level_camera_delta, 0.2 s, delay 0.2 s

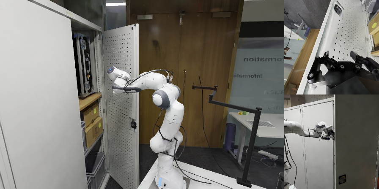R -141 307 1385, 29 63 72, -96 19 22, 88. Camera 915, 0 24 97, 100 0 0

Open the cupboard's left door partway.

R534488548513503513500
